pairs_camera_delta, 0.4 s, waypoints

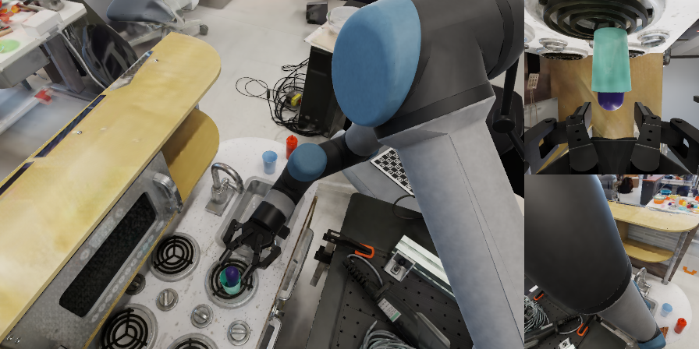R -59 204 715, -56 74 -37, 82 45 -35, 50. Camera 803, 0 -61 -79

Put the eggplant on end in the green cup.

position x=+19 y=-49 z=-18 rotation rx=+0.2 ry=-0.1 rz=+0.0 grip=+1
